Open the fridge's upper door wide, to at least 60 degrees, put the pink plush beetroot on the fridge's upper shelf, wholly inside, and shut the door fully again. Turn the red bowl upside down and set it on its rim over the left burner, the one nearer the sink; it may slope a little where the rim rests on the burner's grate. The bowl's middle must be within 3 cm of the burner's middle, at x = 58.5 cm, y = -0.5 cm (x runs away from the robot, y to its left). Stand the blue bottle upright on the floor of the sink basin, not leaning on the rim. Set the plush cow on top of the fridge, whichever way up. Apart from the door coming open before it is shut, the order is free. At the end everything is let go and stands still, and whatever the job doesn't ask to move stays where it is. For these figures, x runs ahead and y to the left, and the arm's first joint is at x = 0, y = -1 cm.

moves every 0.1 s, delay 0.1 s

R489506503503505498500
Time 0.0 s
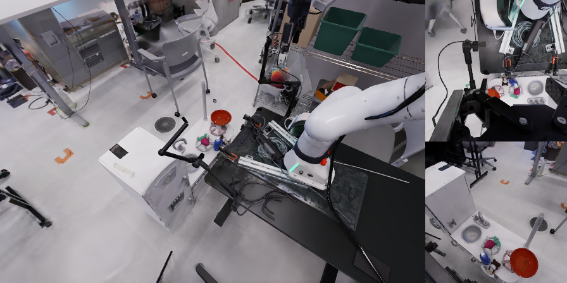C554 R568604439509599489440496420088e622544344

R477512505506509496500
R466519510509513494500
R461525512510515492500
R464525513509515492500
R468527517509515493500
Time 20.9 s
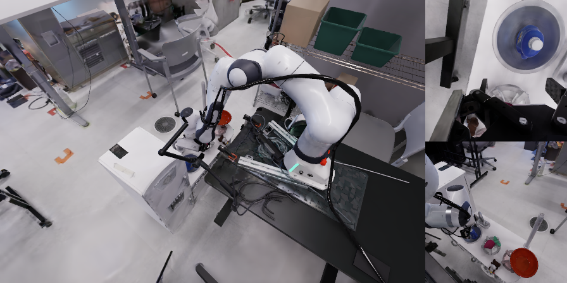C554 R466764425508600500404507528088e528607413

R539476516494477497500
R532478512495480498500
R534479515494479499500
R536480518494477499500
R530482512495481499500
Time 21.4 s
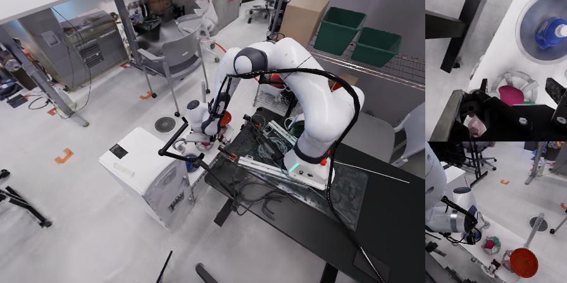C554 R477761433511599497401511506088e534602420

R531484516494479501500
R533485519494476501500
R527487514495480501500
R529489518495479502500
R530492521494477503500
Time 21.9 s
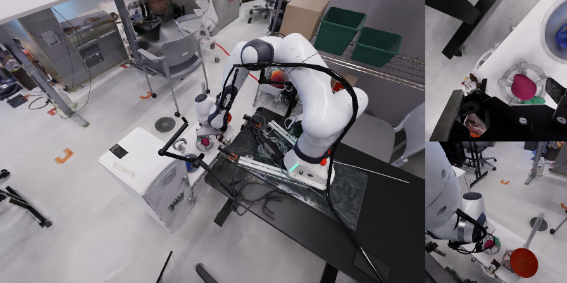C554 R487759442512599494402511484088e542600428

R523492515495481503500
R524495520495480503500
R524499520495478503500
R519500516496480503500
R517502516496482503500
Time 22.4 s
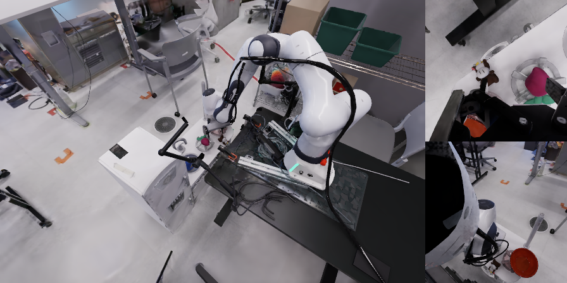C554 R497759451511599492408507462088e551601434

R514504514497483503500
R511504514497484503500
R508504513498486502500
R504502510498489502500
R503501508499490502500
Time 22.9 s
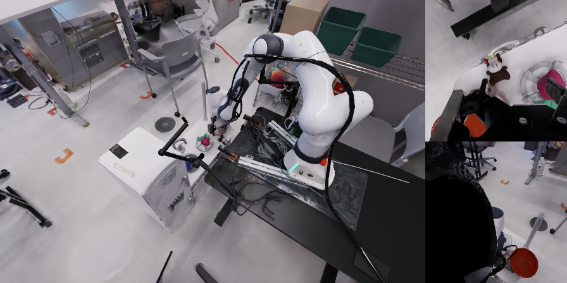C554 R503761456511599490414505448088e556602437

R502501507499490502500
R503501507499490502500
R504501508499491502500
R505501508499491502500
R504500507499492502500
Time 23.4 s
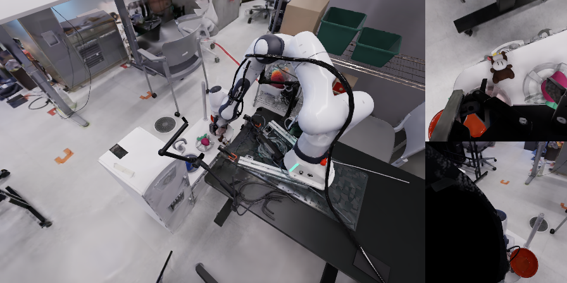C554 R505762459511599491418504442088e557603438

R502499505499493502500
R500499503499495502500
R498498502499495501500
R497498502499496501500
R497498502499496501500
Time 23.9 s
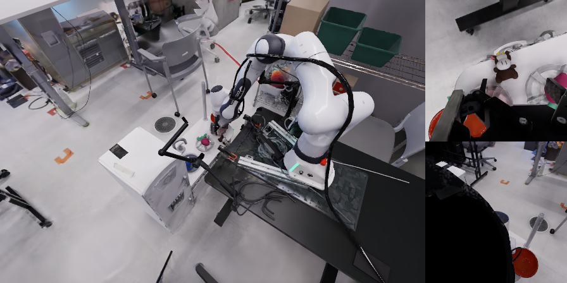C554 R506763460511599490420503440088e559604439

R498498502500497502500
hold
hold
hold
R499500498
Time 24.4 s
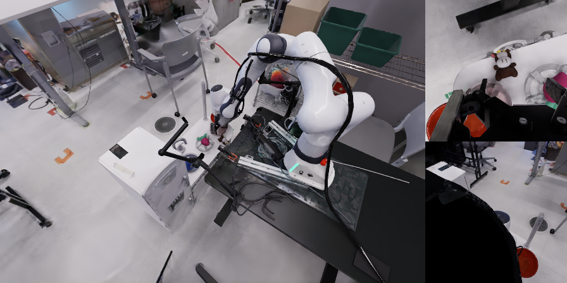C554 R506762461511599490422502437088e560604440

R499500498
hold
hold
hold
hold
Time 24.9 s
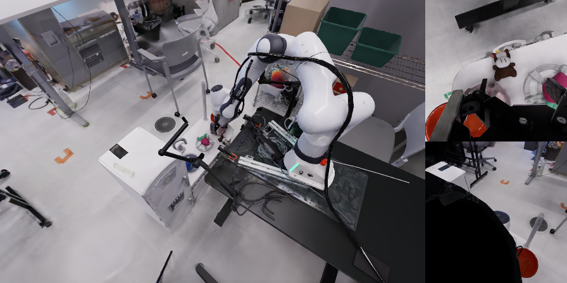C554 R505762461510599490422502437088e560605440

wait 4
R501499501
hold
hold
hold
R503512503499498498500
R506525506498495498500
R508539506496493497500
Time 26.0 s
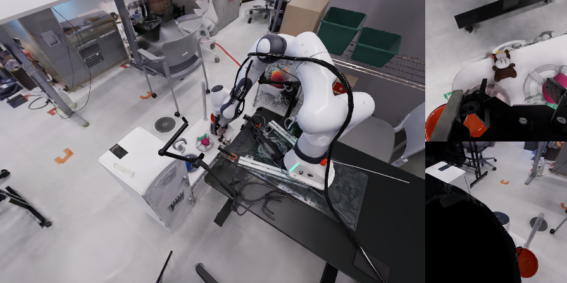C554 R506763460510599490423502437088e560606440

R508547506496493497500
R505542505496494498500
R502539503497496498500
R501533502497497498500
R500529503498497498500
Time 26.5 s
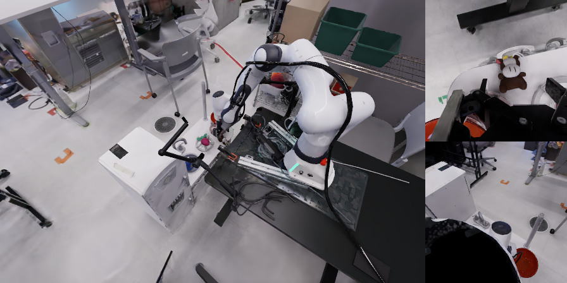C554 R510775461513598488427501432088e560615441

R499525503498498498500
R500522502498498498500
R500519501498499498500
R501517501498499498500
R501516500498499498500
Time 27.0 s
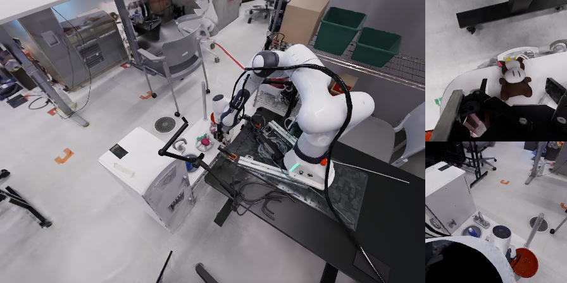C554 R510782461514598487428501430088e559622440

R501516500498499498500
R501516499
R500513500
R500510500
R499508501
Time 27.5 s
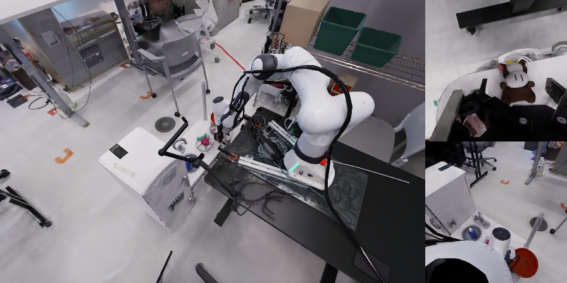C554 R511785460514598487429501430088e559625440

R499506501
R499506501
R499506501
R499505500
R499504499
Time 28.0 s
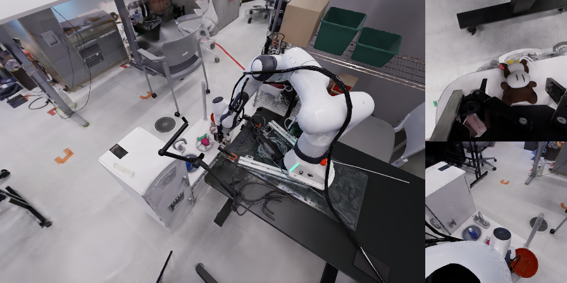C554 R511786461515598487429501429088e559626440

R499502499
hold
hold
hold
hold
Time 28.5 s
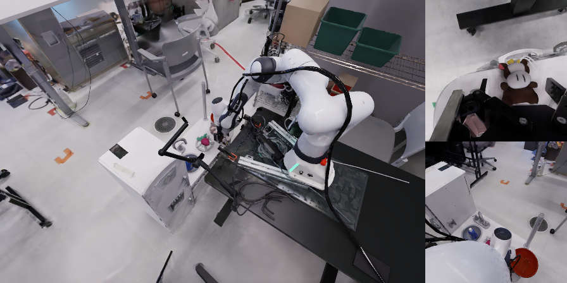C554 R511787461516598486429501429088e558627439

hold
R500499499500500500460
R500499499500500500460
R501499500500500500460
R501499500500500500460
R501499500500500500460
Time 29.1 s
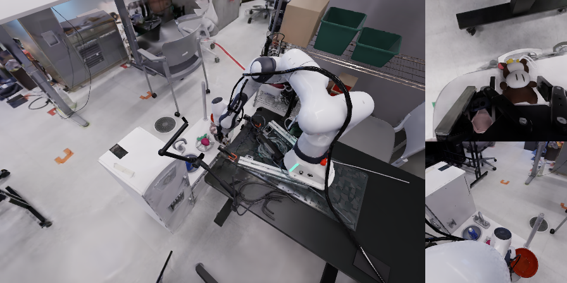C554 R511787461516598486429501429061e558627439

R501499500500500500460
R501499500500500500460
R501499500500500500460
R501499500500500500460
R501499500500500500460
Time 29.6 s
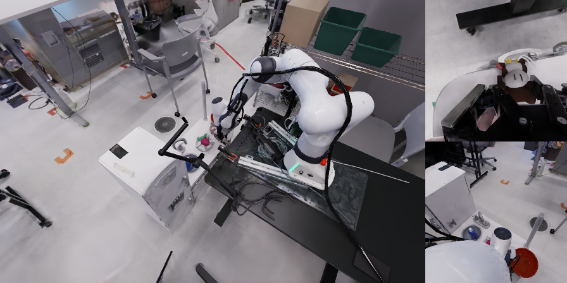C554 R511787461516598486429501429046e558627439

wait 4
R497484500
R494469501500500501490
R488454496500500502490
R484444491499500503490
R476441480499500503490
R469441470499501503490
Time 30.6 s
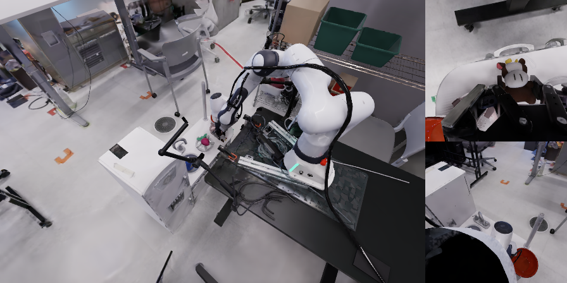C554 R506777461512598486430499429046e558619440

R464443461500501503490
R461444456500502503490
R460444454500502503490
R460444455500502503490
R460443458501502504490
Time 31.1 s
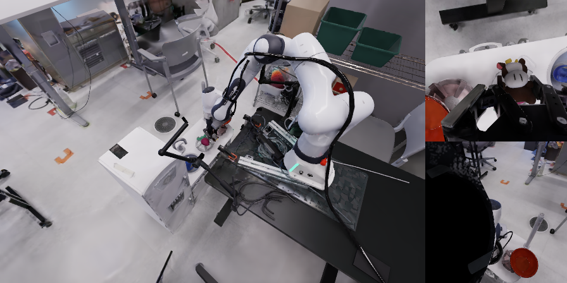C554 R490757447507598484431493428046e556603437

R461442460501503504490
R462441462501503503490
R462441464501503503490
R462440466501503502490
R463439467501503501490
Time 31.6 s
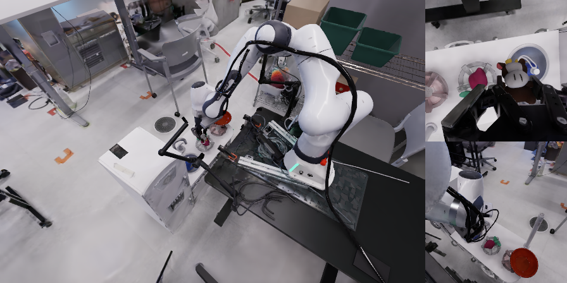C554 R473737431501598482432487428046e552590431

R463438469502504501490
R462437470503504500490
R462437472504504500490
R461436474504504499490
R459436476505504499490
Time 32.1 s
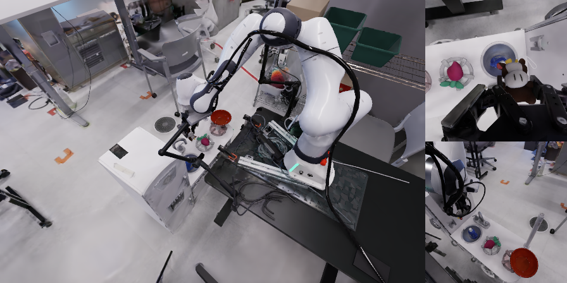C554 R458715417498598482431486429046e550578423

R456436479506505499490
R452438480506505499490
R449439481506506500490
R448445479504507500490
R447451478503508500490
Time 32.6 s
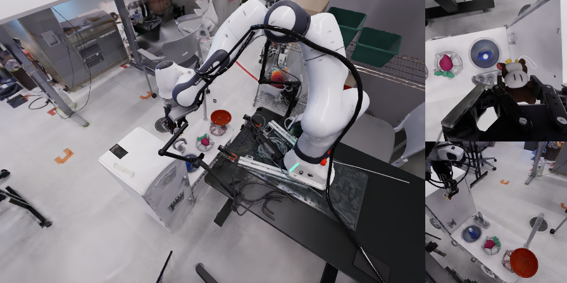C554 R443693407499599487430490430046e546569412

R450464477500508500490
R452475476498508500490
R456485478497508500490
R457498476493509499490
R459506474491509499490
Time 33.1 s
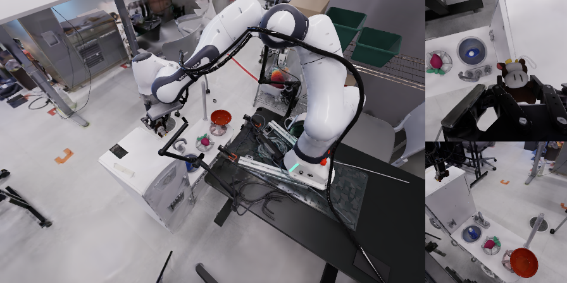C554 R428680396498599487426490434046e540569404

R461511476490509499490
R468517481491509499490
R475520487492509499490
R481520491493508499490
R484517494494508499490
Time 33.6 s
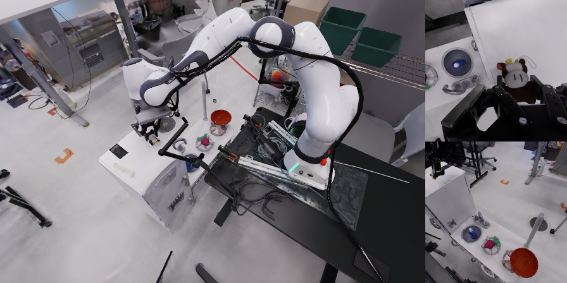C554 R421683386499597476422485440046e533577404

R486514496496507500490
R487512497497507501490
R488511498498506501490
R488511498498506501490
R488511498498506501490
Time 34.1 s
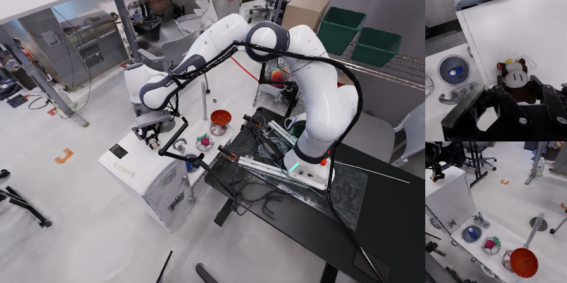C554 R420688384500596472420483443046e532580405

R488510499499506502490
R488508500499506502490
R488506501500505502490
R489504501500505502490
R489503502500505501490
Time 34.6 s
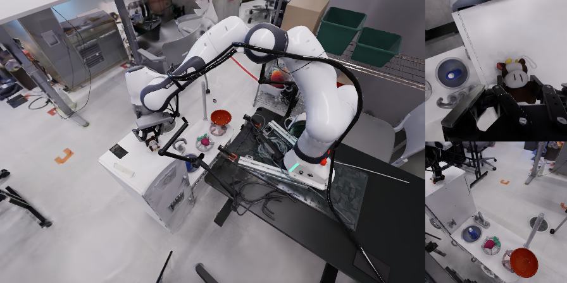C554 R420690383499595470419482444046e531582405

R490503502500505501490
R490503502501505501490
R490503502501504501490
R492502501
R495501500
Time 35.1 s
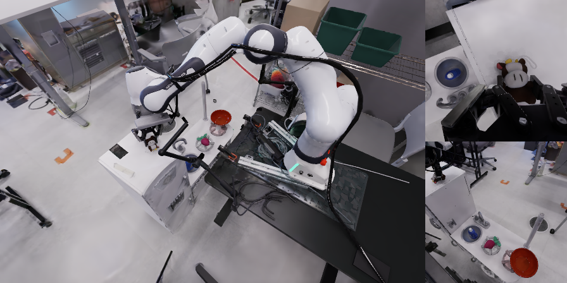C554 R419690384498596471417482447046e531582405

R497501501
hold
hold
hold
hold
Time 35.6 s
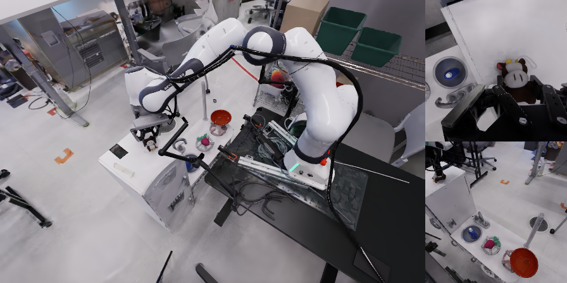C554 R417691384497596471416482448046e530583404

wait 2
R501499499500499500526
R501499499500499500526
R501499499500499500526
R501499499500499500518
R501499499500499500510
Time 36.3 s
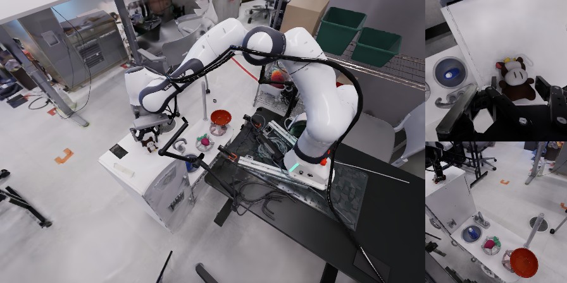C554 R417691384497596471416482448067e530583404

hold
hold
hold
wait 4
R502484504498501499505
R502468507497502497505
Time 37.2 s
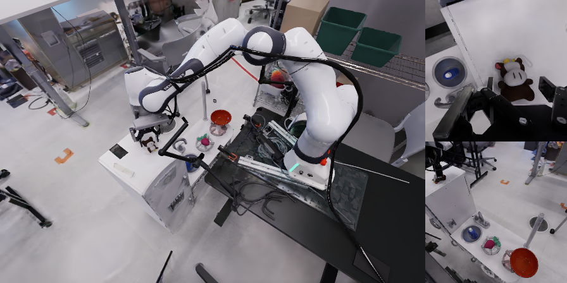C554 R417691384497596471417481448073e530583404

R501461493493503493500
R499460480491504491500
R498471476492503492500
R497488467492504491460
R498502461491505490460
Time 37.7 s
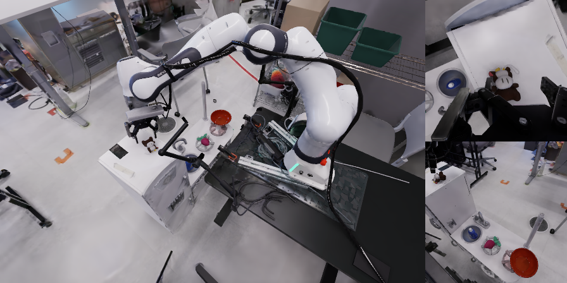C554 R418679379504593463415483451075e530582403

R497510459490505490460
R499519459489505489460
R501524460488505488460
R501524465488505489460
R505525466488505488464
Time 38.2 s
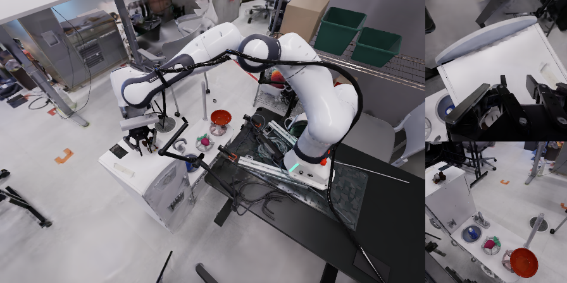C554 R420682363514586452412488453031e525588399

R508524466488505487474
R508520471489505488483
R511517472490505488493
R514514472491505488500
R515509475492504488500
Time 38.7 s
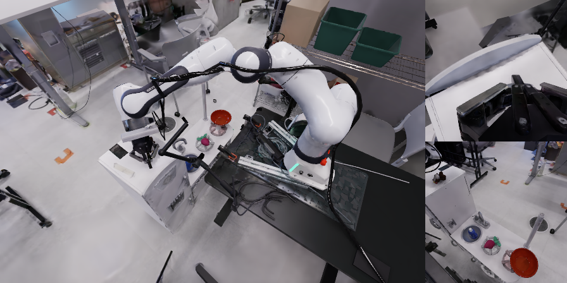C554 R425690351524576440410494456000e521597398

R515505477493504489500
R514501480493504490500
R514499481493504490500
R521499477492507489500
R527500472490509488500
